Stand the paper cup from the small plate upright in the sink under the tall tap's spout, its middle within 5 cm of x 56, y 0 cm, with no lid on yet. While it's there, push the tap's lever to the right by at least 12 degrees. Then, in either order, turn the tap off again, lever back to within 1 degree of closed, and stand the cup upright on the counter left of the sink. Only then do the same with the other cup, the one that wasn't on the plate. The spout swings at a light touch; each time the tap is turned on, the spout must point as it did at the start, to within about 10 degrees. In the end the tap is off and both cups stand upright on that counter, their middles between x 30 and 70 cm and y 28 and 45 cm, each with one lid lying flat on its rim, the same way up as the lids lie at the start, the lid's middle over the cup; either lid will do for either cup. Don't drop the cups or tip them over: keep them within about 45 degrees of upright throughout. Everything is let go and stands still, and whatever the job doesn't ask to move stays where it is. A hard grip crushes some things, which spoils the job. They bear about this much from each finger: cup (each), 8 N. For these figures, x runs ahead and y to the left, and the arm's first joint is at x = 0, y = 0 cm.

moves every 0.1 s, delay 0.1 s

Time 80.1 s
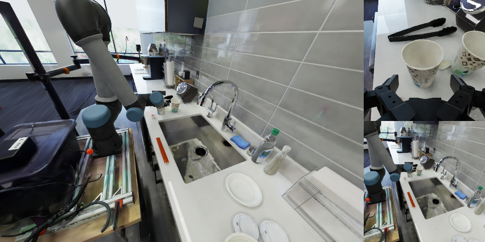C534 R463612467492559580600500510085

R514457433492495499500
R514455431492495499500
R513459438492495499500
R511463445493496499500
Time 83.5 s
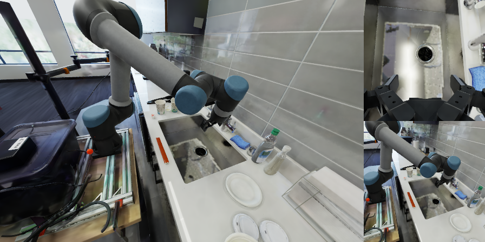C534 R549597373499591540591484539085

R556526419489495497500
R565535397486494497500
R569544378484493497500
R555538399487494497500
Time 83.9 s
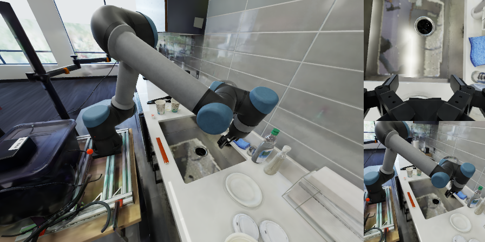C534 R565604350501595530588485545085

R556545384485494498500
R552551378484493498500
R539542403487495499500
R536547397487495500500
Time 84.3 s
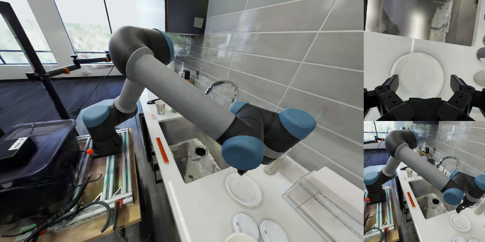C534 R579614322502598518585490551085

R531549398487495500500
R527550398487495501500
R522549404488495501500
R515543419489496501500
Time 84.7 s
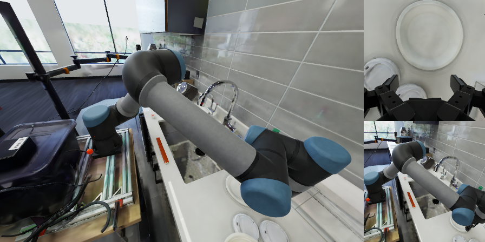C534 R586625298501600507583495555085

R510534440492497501500
R505523461495498501500
R502515478497499501500
R501509488
